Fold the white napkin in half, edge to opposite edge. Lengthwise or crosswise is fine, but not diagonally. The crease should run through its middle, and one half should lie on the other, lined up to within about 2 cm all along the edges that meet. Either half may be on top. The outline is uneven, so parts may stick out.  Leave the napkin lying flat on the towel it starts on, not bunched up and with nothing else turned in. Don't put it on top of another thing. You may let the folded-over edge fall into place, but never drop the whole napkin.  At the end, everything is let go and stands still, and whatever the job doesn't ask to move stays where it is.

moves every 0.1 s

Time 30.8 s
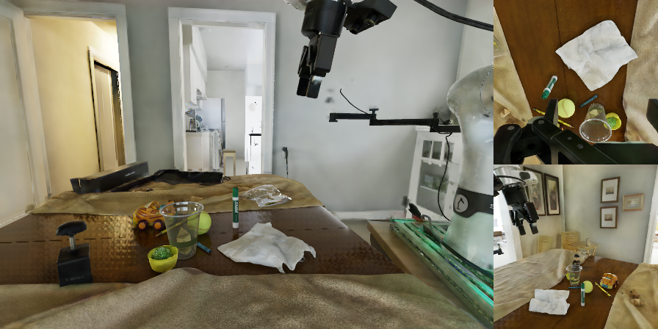C510 R526491381485598516500516401088e655412360

R496513495504498499493
R493527490509496499493
R489539485513495499495
R490534488511496499500
R490535489512496499494
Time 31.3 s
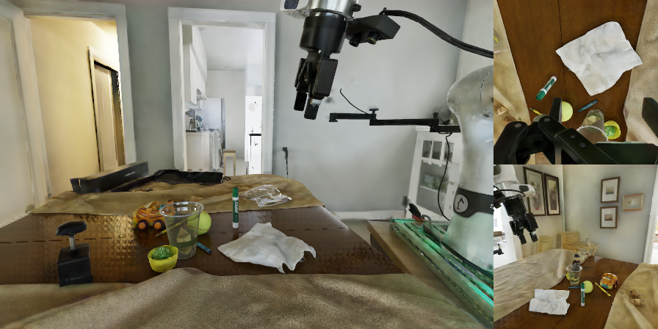C510 R524500376486596525505526403081e651410359

R490536491513496499494
R489540490515495499495
R491531493511496500500
R491533494511496499493
R491535495513496500493
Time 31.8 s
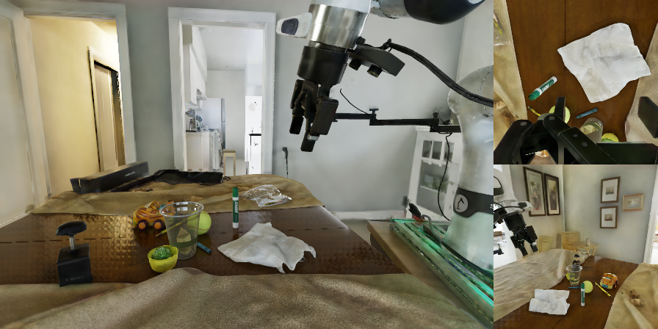C510 R522513372485591538512540409071e641407357

R491540494515495500494
R494546492515494499494
R495549491515494498494
R496548492514494498495
R497548493514494499494
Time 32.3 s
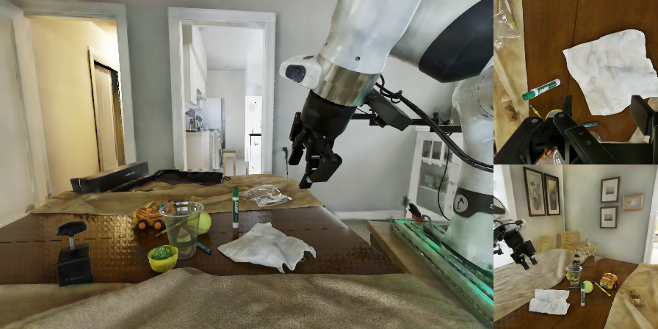C510 R522529369483581556520558421061e625405354

R498548494514494499493
R499547494513494499495
R501546496514495498493
R502546497514496498494
R501544497513496498500
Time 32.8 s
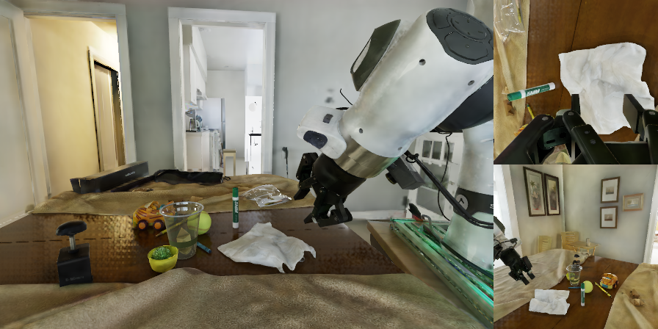C510 R525546369479570568528571436049e603406359

R499534496509498498500
R499530496508498499493
R498524496508498500493
R499520497509498500495
R499518498508498500500
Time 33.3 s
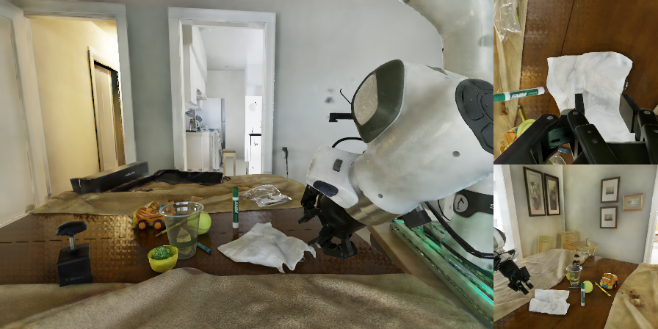C510 R527557368478564574532576444042e584412364

R498515499507498501500
R497512500506498501500
R497510501505499501500
R496508501505499501500
R496508501505499501500
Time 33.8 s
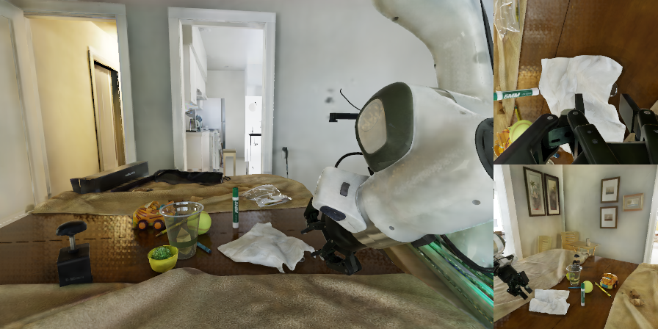C510 R529562368477560577534579448042e576417365

R496507501505499501500
R496505501504499502500
R495502501503499502500
R494499502503499502500
R494497502503499502500
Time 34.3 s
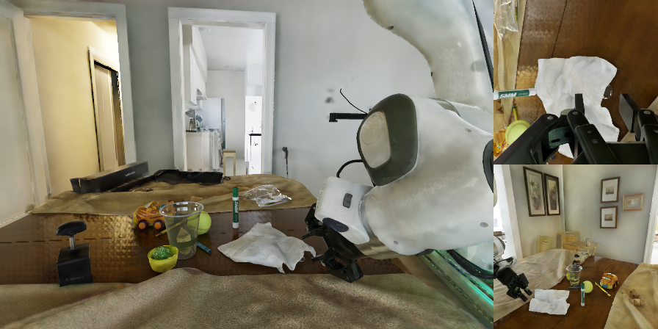C510 R529564367477559578534580450042e572419365

R494497502503500502500
R494497501
R495498501
R497499500
hold
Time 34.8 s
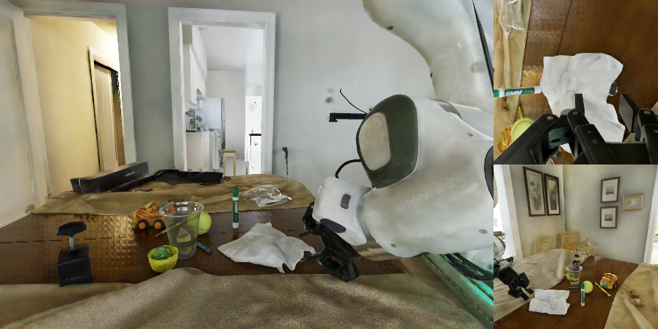C510 R528564368476556579533581452042e571420364

hold
hold
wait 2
R501508501
R501517502
R500520504
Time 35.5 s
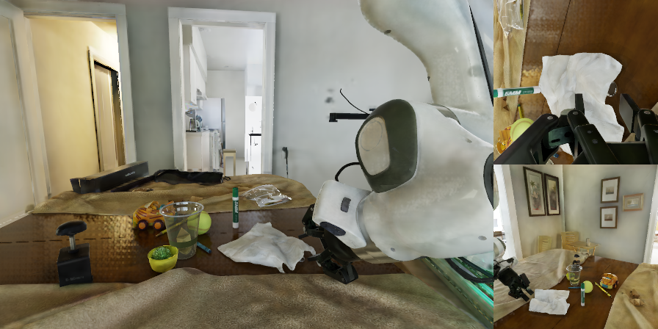C510 R528565368475556579533582452042e570421364

R499521505
R497515506
R495508507
R494505508
R494505510
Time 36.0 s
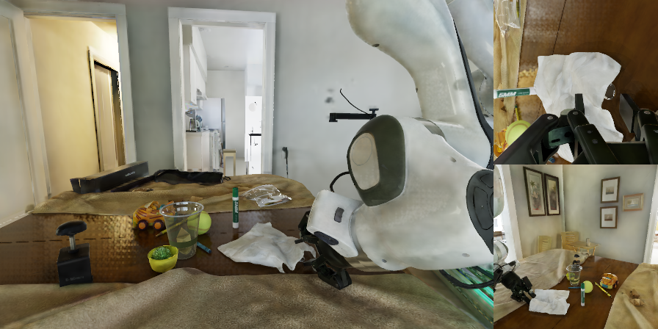C510 R526569371475555580532582453042e566424365

R496500509
R497495506
R498491504
R498486503498499498500
R499487503498499498460
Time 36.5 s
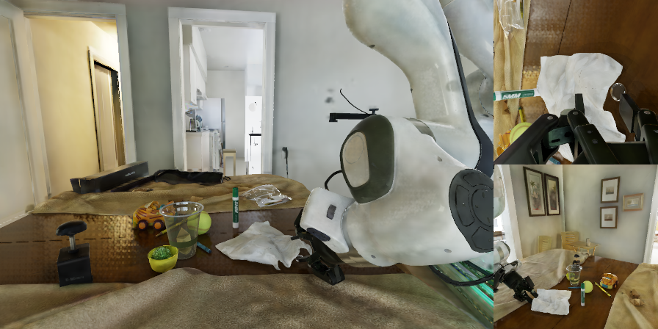C510 R524568373475554580531583454040e567424366

R501489502497499498460
R503493500497499497462
R506495500497499497472
R507496500497499497481
R507496500497500497491
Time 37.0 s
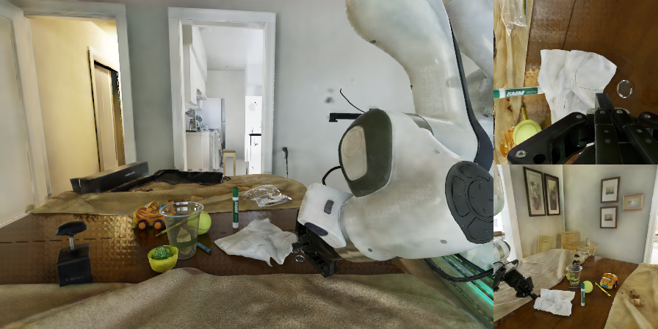C510 R523566373475555580532583453000e568422366

R506496500498500497500
R504496501
R502497500
hold
hold
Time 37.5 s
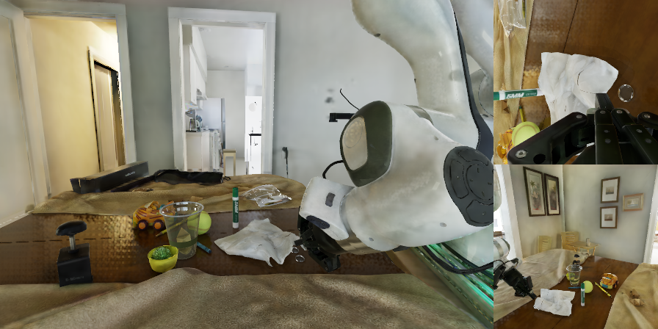C510 R525565373476556579534581452000e571420366

hold
R500502499
R500502499
R500502499
R499502499
R499502499
R499502499
R499502499
R499502499
R499502499
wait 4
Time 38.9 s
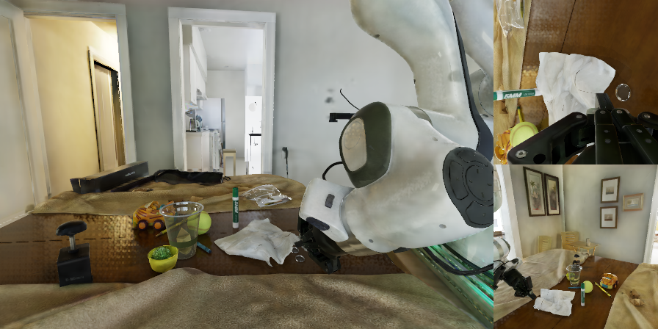C510 R525565373476557579534581452000e570421366

hold
hold
hold
R498499500500502501521
R495500498500503501521
R494500498500504501518
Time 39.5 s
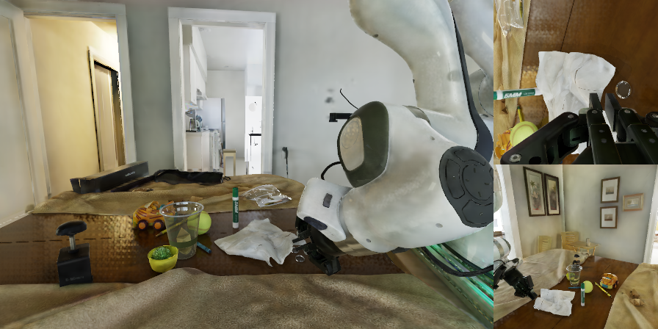C510 R524565372477557579533581451017e570421366

R494501497501505500530
R494502497501505500521
R494502496501505500520
R496502498501504500511
R498501499
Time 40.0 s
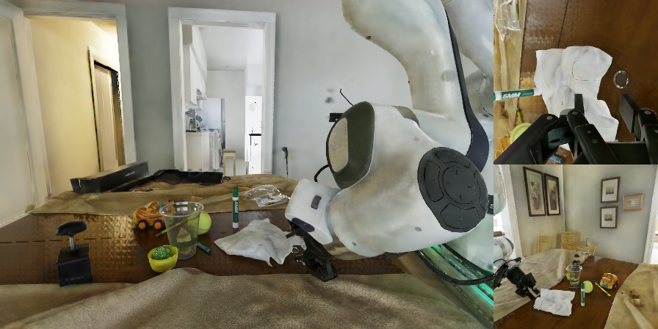C510 R521566371481558579530580449042e568423366

hold
hold
R500498502
R500498502
R500498501
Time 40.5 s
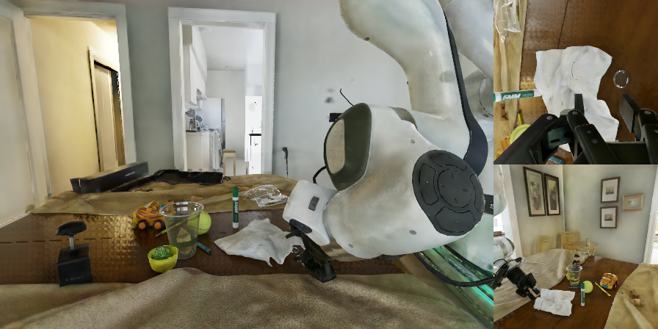C510 R521566371481557580529581449042e567423366

hold
hold
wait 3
R499505501
R498510501
R497513503
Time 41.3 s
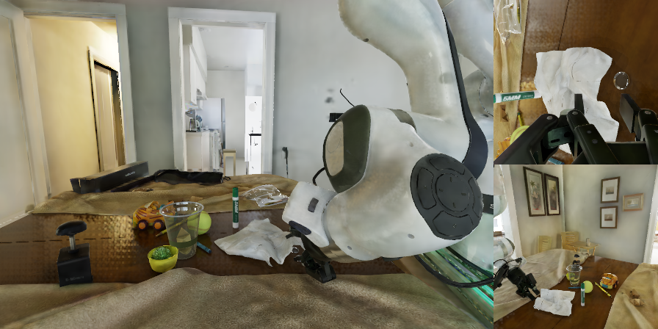C510 R522567372482557580529581449042e566424366

R496514504
R495511503
R493507504
R492504505
R492502505
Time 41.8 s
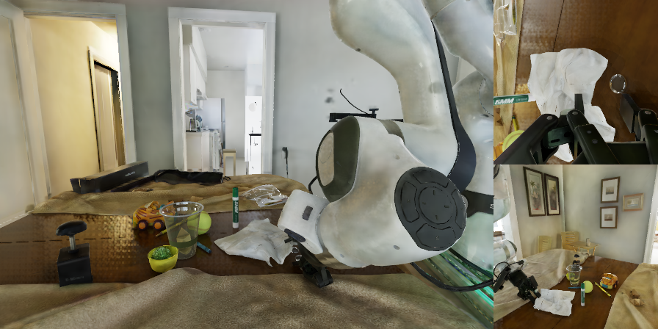C510 R521570373484557581530581449042e564426367

R492501506
R492501507
R492501506
R494501504
R495501502
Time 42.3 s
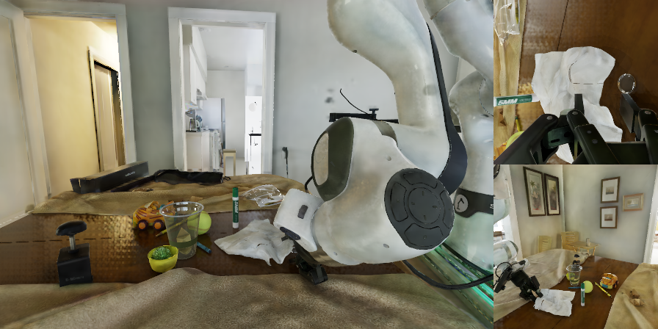C510 R520570375484556581529581450042e564426367

R496502501
R496502501
R496502501
R497502501
R499502501
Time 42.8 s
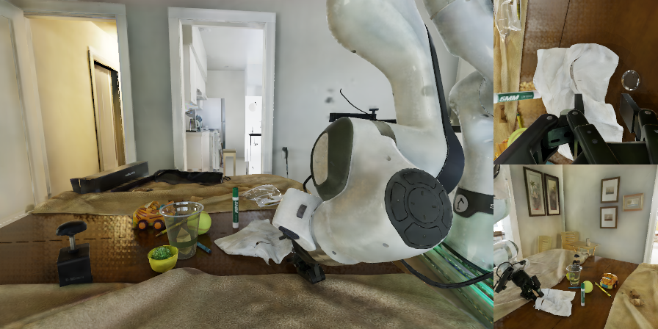C510 R518569376482556581529582450042e564426367

R501502500
R502503498
R502502498
R502501498
R502501498
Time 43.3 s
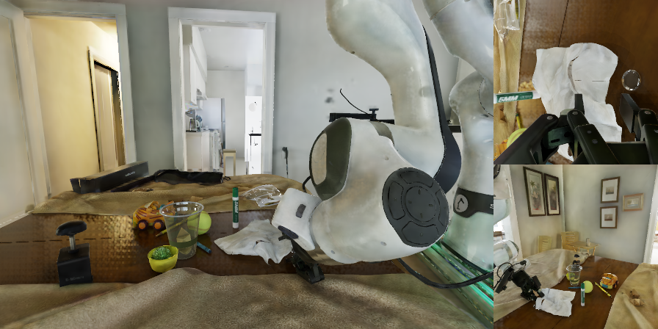C510 R518570376482556581529581450042e564426368

R502501498
R502501498
R502501498
R502501499
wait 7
R500501501
R500502502
R500503502
R499503503
R499503503
R499503503
R499503503
R499503503
R499503503
R499503503
R499503503
R499503503
R499503503
R499503503
R499503503
R499503503
R499503503
R499501503
R499499503
R499495503
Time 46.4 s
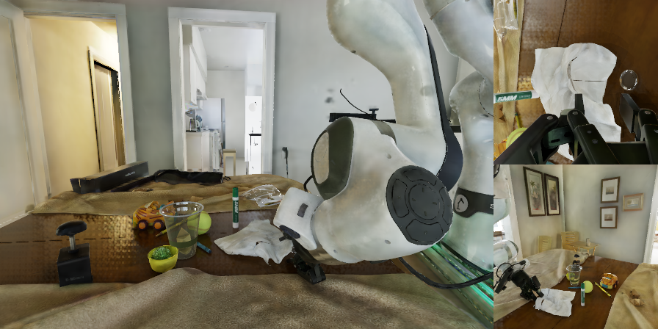C510 R519570375481557580529581449042e564426368

R499490504
R498485504
R498480504
R497476505
R496472505503499499500
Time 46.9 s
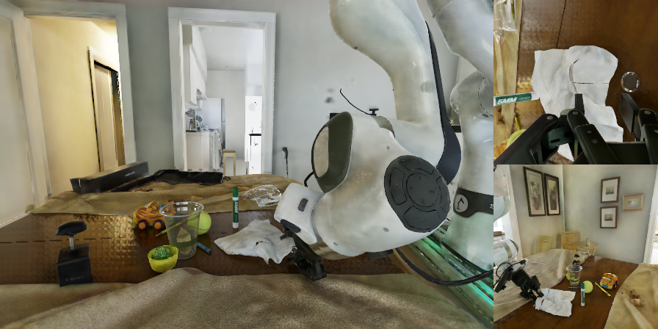C510 R519569376481559579529580447042e566424368

R495474505503499499500
R496478504503499499500
R496482504503500499500
R497485503503500499500
R497486503503500499500
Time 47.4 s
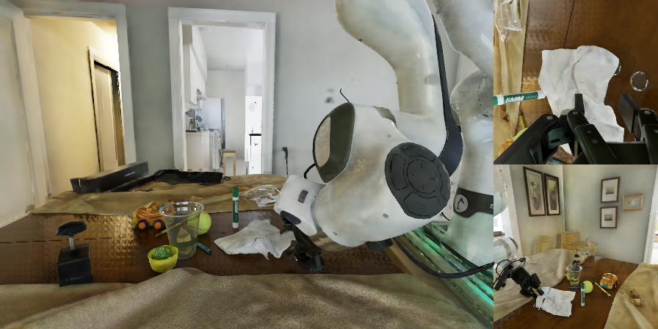C510 R519566376481559579529580447042e569422368

R496487503503500499500
R496487503503500499500
R497490502
R498493502
R499496502
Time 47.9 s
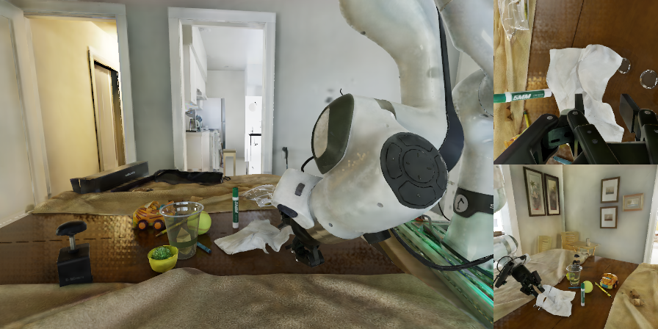C510 R518563377482558580530580449042e571420368

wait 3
R500502499
R500503499
R500503499
R500503499
R500503499
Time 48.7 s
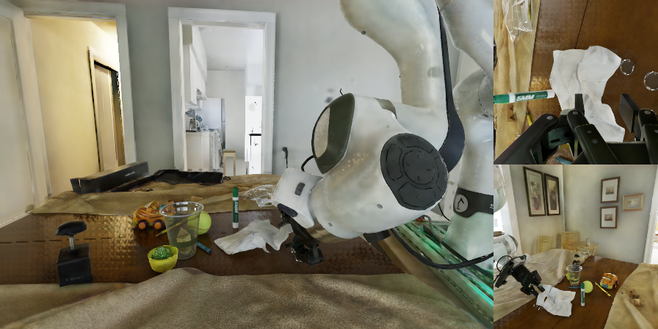C510 R518562377482557580530581450042e571420367

R500502499
R499502499
R499501499
R498500499
R498500499
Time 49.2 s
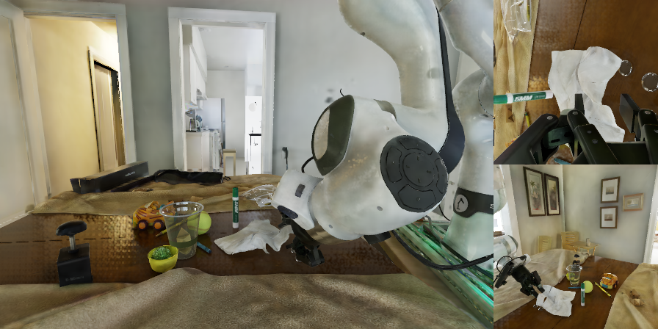C510 R518563377482557580530581450042e570421368

hold
hold
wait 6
R501502499
R502504497
R503506496
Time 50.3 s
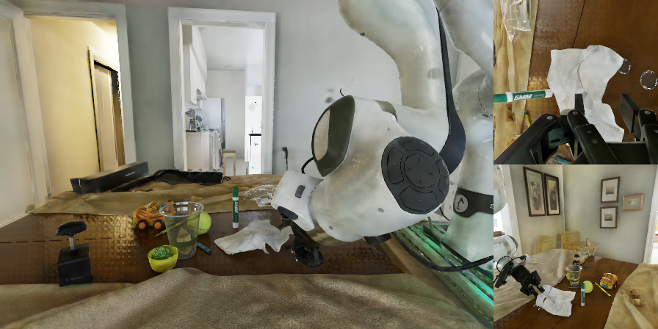C510 R518563376482557580530581450042e570421367

R503507495
R503507496
R502506497
R500504498
R499502500
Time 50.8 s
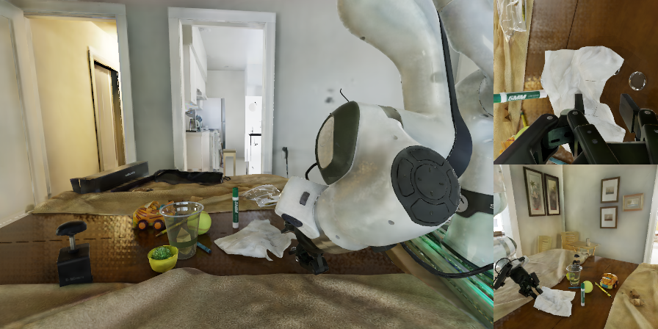C510 R519565375482557580530581450042e568422367

hold
hold
hold
hold
hold
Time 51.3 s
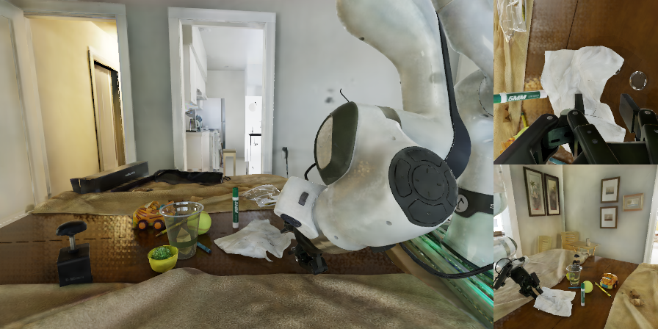C510 R519565375482557580530581450042e568423367

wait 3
R500498500
R500496500
R499493501
R499491502
R498490504
R497490506
R497491508
R497493509
R497495508
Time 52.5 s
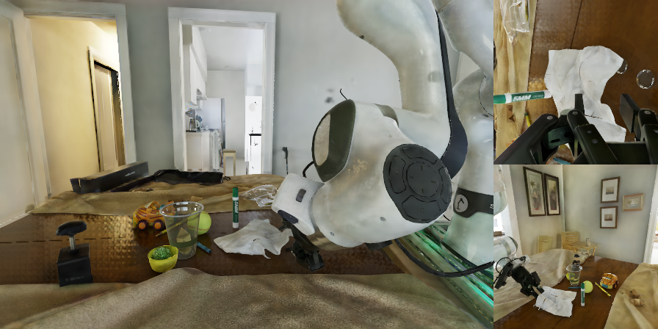C510 R518564376482556581528582450042e569422367

R497497508
R497497506
R497497504
R497497503
R497497503
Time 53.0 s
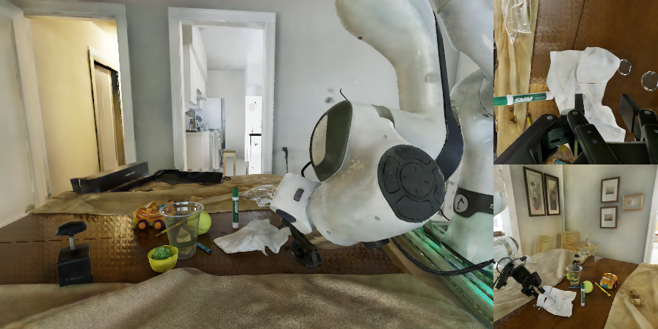C510 R518564378482555581528582450042e569422367

R498497502
R499498501
hold
R502499499
R503499499
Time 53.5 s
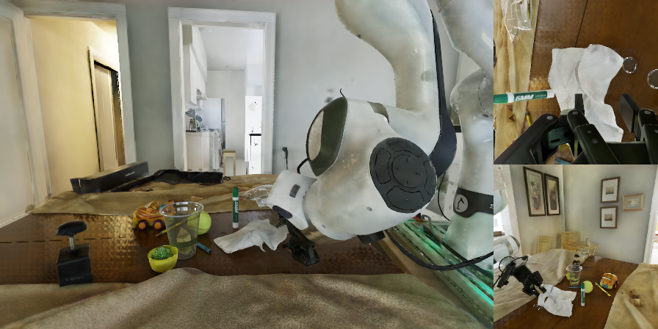C510 R517563378482557580530581450042e570421368

R503500499
R502500499
hold
hold
hold
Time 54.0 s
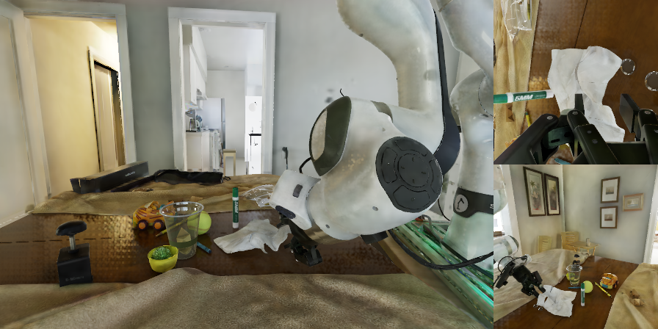C510 R517563378482557580530581450042e570421368

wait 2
R500499500501500501500
R500499500502500502500
R500498500504500503500
R500497500506500504500
R501495500509500505500
R501495499511500506500
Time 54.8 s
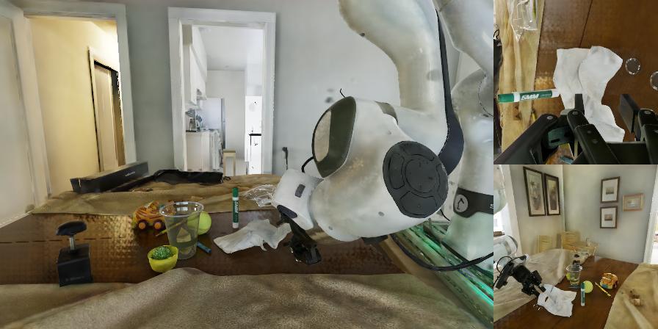C510 R517562378480553582528584453042e570421367

R501496498512501507500
R501497499513501507500
R499498499514501507500
R497499499514501507500
R497500499513501507500
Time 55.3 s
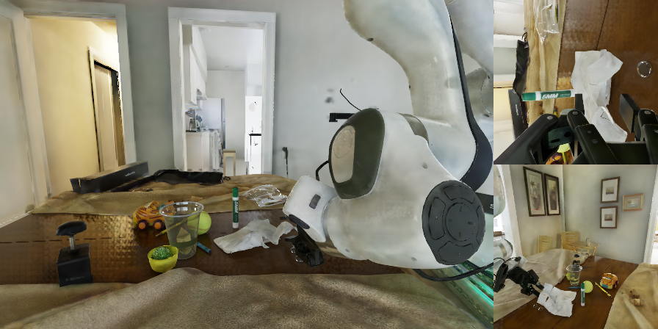C510 R518558378475540588520591465042e566424362

R497500499513501507500
R497501500512501506500
R496501499511501506500
R496502499509501505500
R497502499508501504500
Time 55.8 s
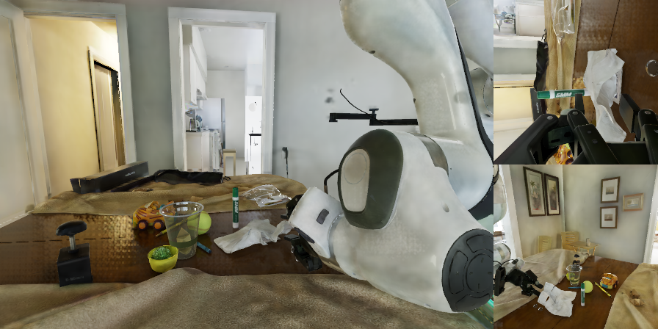C510 R518557378473529592514596474042e562429359

R497502500507501502500
R497502500506501502500
R497502500505501501500
R498502500504501501500
R499503499503501501500
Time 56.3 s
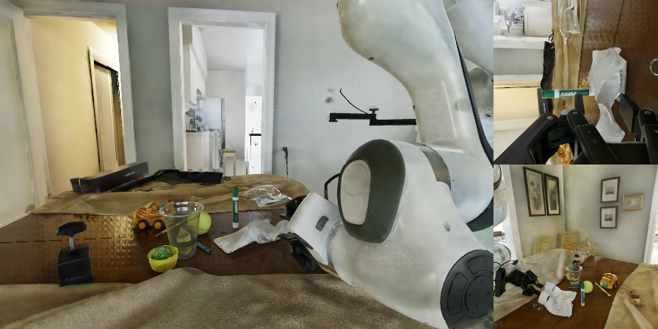C510 R517557378473525593513597478042e560431357

R500503499
hold
hold
hold
R501498501
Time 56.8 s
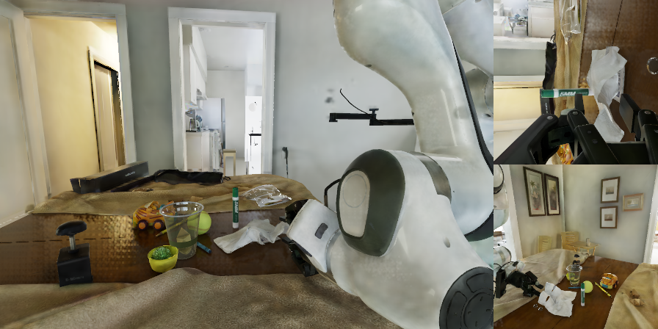C510 R517558378473523594512597480042e558434356

R501498501
R501498501
R501498501
R501498501
R501498501
R502499499
R503499498
R504500497
R505500495
R504500495
R503500495
R503500496
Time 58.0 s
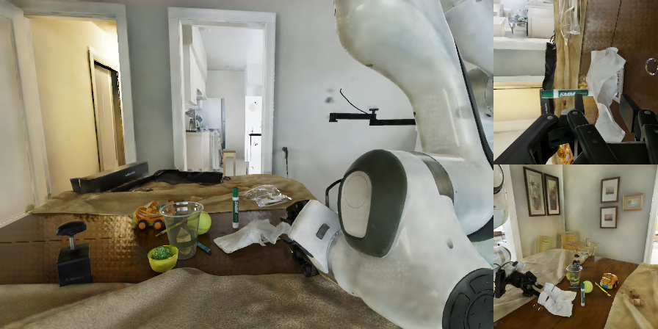C510 R518559377474523594512597480042e558433356

R503500497
R503500497
R503500497
R502500497
R501500498
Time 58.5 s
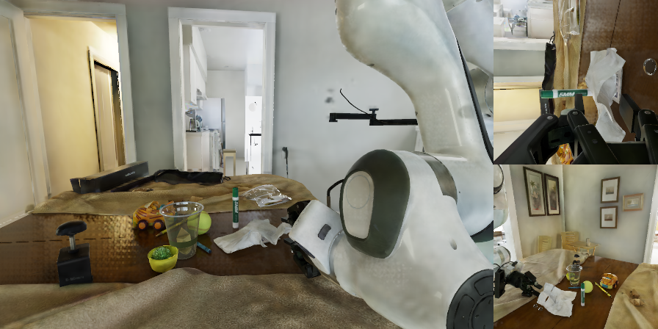C510 R518559377474523594512597479042e558433356

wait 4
R499500503
R498501506
R496502508
R496502508
R496502507
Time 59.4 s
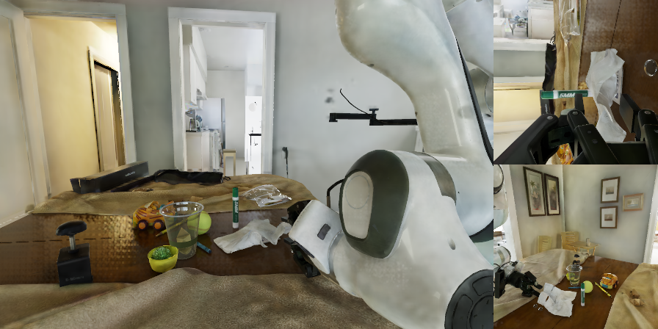C510 R518559377474523594512597480042e558434356

R496502506
R496502505
R496502504
R496502502
R498502501
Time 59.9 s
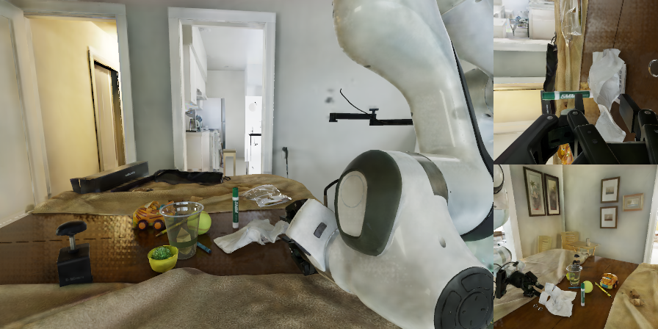C510 R517558379474522594511597480042e558434356

R499503499
R500503499
R500503499
R500503499
R501503499
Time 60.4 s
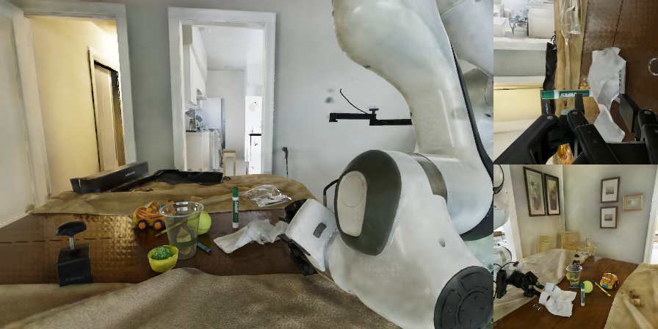C510 R517559378474523594511597480042e558434356

R501502500
hold
hold
hold
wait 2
R500501498497500498500
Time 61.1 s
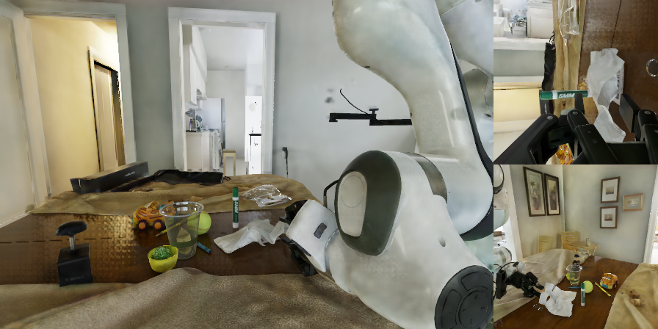C510 R517559378474524594512597479042e558433357

R500502496494500496500
R500504495490500493500
R501502495487500492500
R501501495485500491500
R502500496484500490500
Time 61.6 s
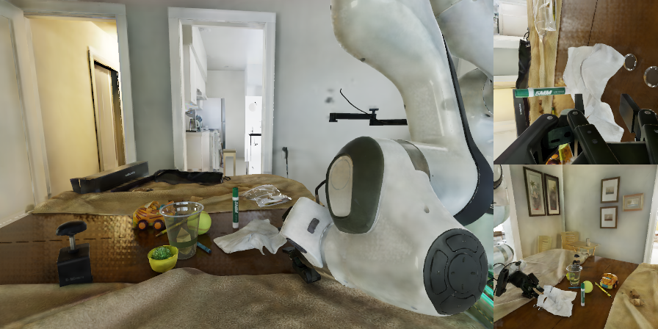C510 R517564376476539589520592465042e560430360

R503501497484500490500
R504503497485501491500
R505504498488501493500
R506505498492501494500
R506502498495501496500
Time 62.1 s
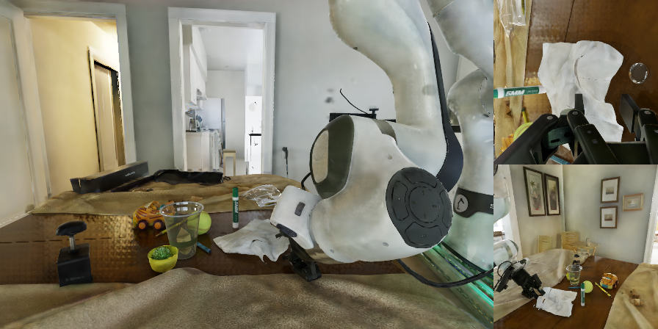C510 R517568375480555581529582451042e564426366

R506502497498501498500
R505502496
R504501497
R506501495
R507501493
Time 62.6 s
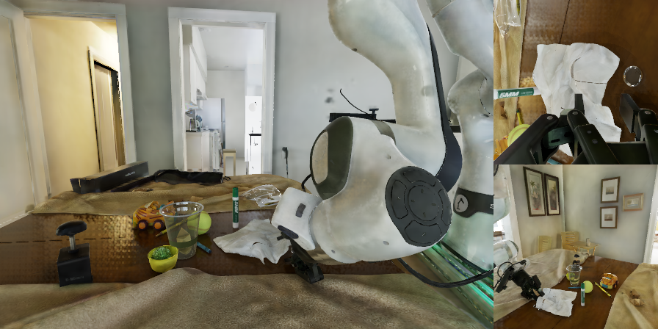C510 R517569375480556580530581450042e564426366

R508501491
R507500492
R506499494
R505499495
R505499495
R505499495
R505499495
